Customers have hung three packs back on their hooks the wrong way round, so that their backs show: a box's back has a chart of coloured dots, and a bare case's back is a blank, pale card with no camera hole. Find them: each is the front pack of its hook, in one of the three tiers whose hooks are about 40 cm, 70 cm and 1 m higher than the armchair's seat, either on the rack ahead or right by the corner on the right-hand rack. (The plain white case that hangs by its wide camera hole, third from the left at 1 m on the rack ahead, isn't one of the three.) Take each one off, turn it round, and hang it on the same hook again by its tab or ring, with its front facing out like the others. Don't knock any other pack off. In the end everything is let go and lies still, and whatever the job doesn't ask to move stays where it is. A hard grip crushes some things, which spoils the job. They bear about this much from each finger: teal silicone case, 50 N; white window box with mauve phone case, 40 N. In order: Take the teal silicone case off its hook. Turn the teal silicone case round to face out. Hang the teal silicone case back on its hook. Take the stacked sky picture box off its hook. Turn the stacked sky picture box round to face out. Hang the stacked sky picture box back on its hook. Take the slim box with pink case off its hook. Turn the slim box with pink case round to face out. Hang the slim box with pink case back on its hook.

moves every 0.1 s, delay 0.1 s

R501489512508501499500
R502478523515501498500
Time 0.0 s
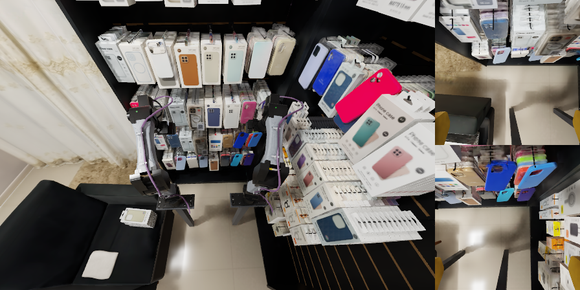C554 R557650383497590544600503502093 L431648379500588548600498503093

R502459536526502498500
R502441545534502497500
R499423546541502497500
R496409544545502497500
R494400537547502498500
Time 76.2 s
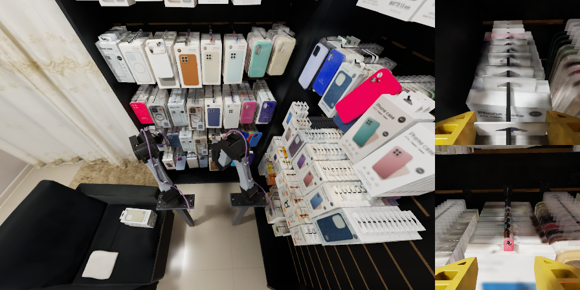C554 R499699415497507600600499503039 L392705428491532594600501509049

hold
hold
hold
hold
hold
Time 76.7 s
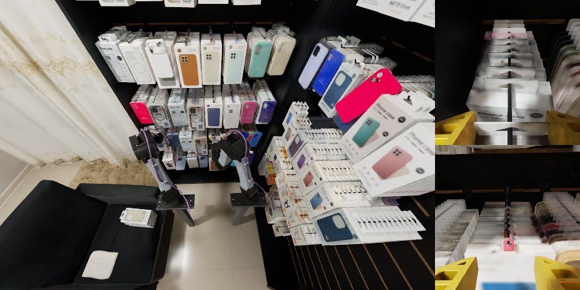C554 R499699415497507600600499503039 L391705428491533594600500509049

R500497506502499500500 L500501500500500499490
R499494513504499500500
R499494523505499500500 L500501500500500500514
R498490532506499502500 L500501500500500500512
R495488532507498503500 L501500497500500500509
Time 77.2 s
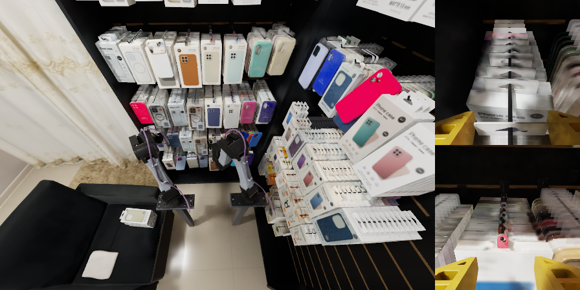C554 R501702418499508600600496502039 L391705429491533594600500510056

R494491527506497503500 L501498495
R493495519505497503500 L502496489
R493496515505497503500 L503493483500501500500
R494493512505498503500 L504492472
R494492510505498503500 L507487465501502501500
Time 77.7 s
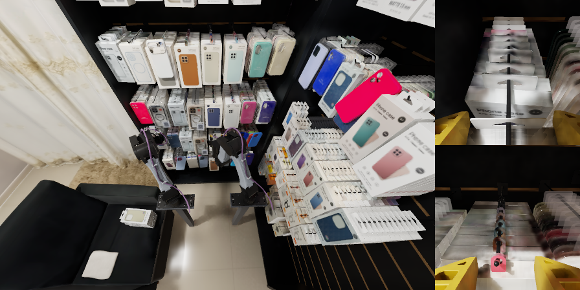C554 R501704425499506600600496501039 L392706427491534594600499510061

R495494508504498503500 L507487457502502501500
R496495508503498502500 L507487455503503502500
R496496507503498502500 L507487460503503503500
R496496507502498502500 L506483467504503504500
R496496507502498502500 L505480481506504505500
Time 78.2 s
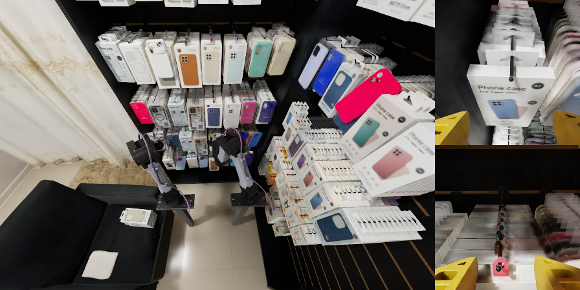C554 R501704426499504600600498501039 L393708412490538592599495513061

R496496507 L505481489506504506500
R496496507 L505483495505504506500
R496496507 L505484495505504505500
R497496505 L505484495505504505500
R498498503 L505484495505504505500
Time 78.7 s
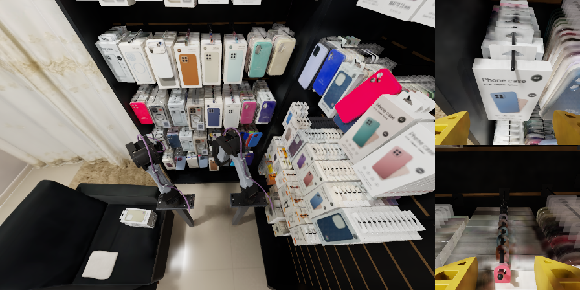C554 R500703427498503600600498502039 L393707409490538592599496512061

R498498501 L503485496505503505500
R499499501 L501489499504502504500
L501495500
hold
hold
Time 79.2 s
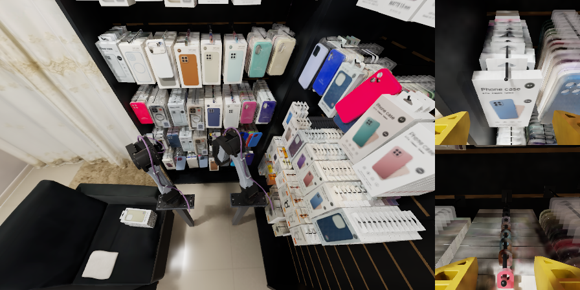C554 R500703428497502600600499503039 L394703409492532594600500509061

hold
hold
R500500500500500500467
R500500500500500500467
R500500500500500500484
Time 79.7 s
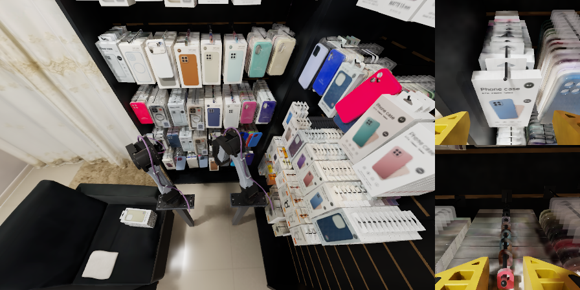C554 R500703428496502600600499504013 L394703409492532594600500509061

R501500500500501500494
R501500500500501500494
R501500500500501500494
R501498500
R500496500499500499490
R500493500
R500491500
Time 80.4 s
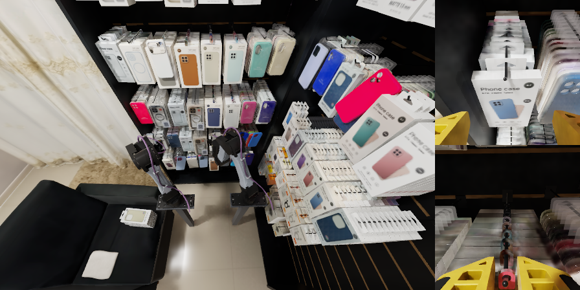C554 R500703428496502600600499504013 L394703408492532594600500509061

R500492500500500500490
R500493500
R501493500
R500493500
R500493500
R500493500
R500493500
R500493500
R500493500
R500494499
R500494499
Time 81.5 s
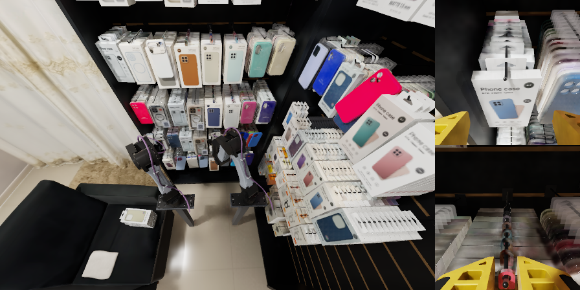C554 R500703428496504600600498504013 L394703408492532594600500509061

R501494499
R501494499
R500494499
R501495499
R501496499
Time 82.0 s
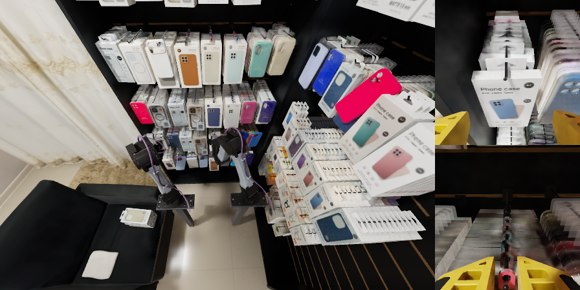C554 R499702428496504600600498504013 L394703408492532594600500509061

R501497499
R501498499
hold
R501498499
R500498500
